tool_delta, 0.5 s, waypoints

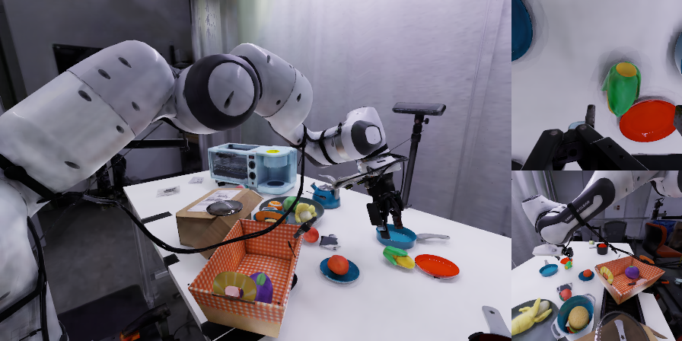R 361 361 616, 22 94 -27, 77 0 64, 76. Camera 446, -1 27 96, 100 4 0

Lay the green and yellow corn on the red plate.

R500494564501502500499
